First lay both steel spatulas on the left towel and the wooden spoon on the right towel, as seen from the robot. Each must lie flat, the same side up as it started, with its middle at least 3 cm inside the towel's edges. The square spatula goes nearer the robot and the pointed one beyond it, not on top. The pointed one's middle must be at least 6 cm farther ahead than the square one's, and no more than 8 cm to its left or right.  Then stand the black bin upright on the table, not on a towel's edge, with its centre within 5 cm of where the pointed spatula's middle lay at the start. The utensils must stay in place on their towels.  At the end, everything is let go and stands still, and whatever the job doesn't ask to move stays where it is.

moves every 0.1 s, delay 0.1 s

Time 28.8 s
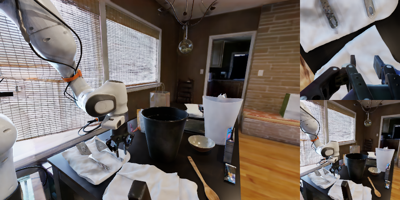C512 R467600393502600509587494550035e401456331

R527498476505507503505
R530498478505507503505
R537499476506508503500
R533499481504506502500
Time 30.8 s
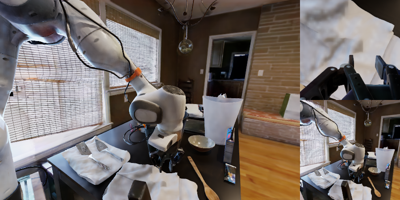C512 R519601373499598521599498517040e424467353

R544506517504501503500
R545507518504501503500
R551506521505501503500
R542506519505501503500
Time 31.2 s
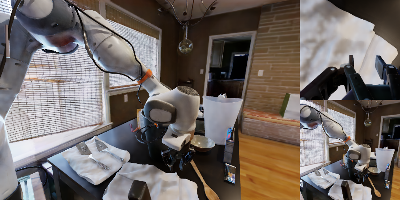C512 R531602375499598522599498515040e431474357

R544506519504502504505
R546506520504502504505
R551505522505503504500
R543505520505502503500
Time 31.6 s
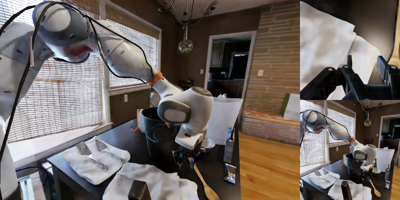C512 R541602378498598522599499513045e437480360

R543510521505503503500
R544514523505503504500
R548515525506503504500
R538513521506502504500
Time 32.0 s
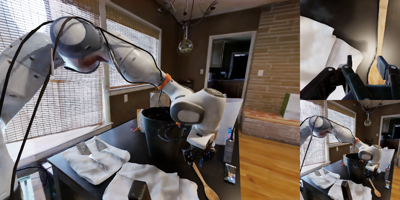C512 R552604381498597523600500510045e445488362

R530520520505501503500
R522524520505501503500
R517525521505501503500
R514523520506501503500
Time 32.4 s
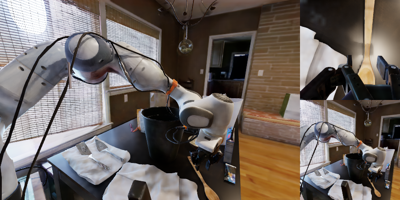C512 R558610384497597523600501509045e450496363

R513519518506500503500
R511512515506500502500
R509509514506500502500
R506507513506501502500
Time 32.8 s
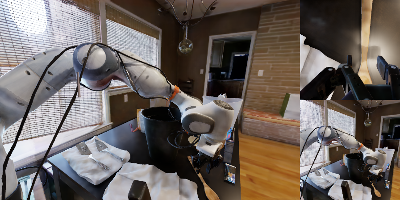C512 R560615385497597522600501509045e453501364

R505508513506501502500
R504509513506501502500
R504510513506500502500
R505509512506500502500
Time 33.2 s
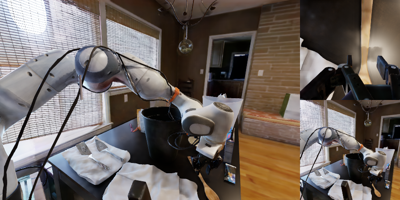C512 R560618386496597523600502509045e454503364

R506506511506501501500
R506503511506501501500
R506501510506501501500
R506500510506501501500
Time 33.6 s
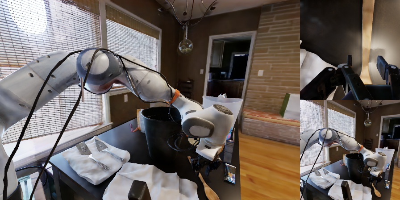C512 R560619387496597523600502508045e455504364

R506500510506501501500
R505501508505500501500
R503501505503499501500
R500501503
